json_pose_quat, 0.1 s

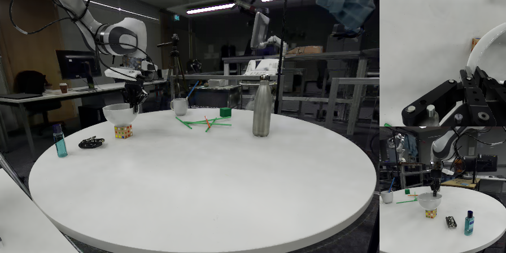R 591 143 123, -3 13 -99, -26 96 13, 7. Camera 65 -584 300, 74 61 -28, 63 -78 -3
{"arm": {"position": [0.591, 0.143, 0.123], "rotation": [0.007, 0.133, -0.989, -0.066], "gripper": 0.007}}

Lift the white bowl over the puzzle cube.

{"arm": {"position": [0.586, 0.140, 0.125], "rotation": [0.011, 0.131, -0.989, -0.062], "gripper": 0.000}}
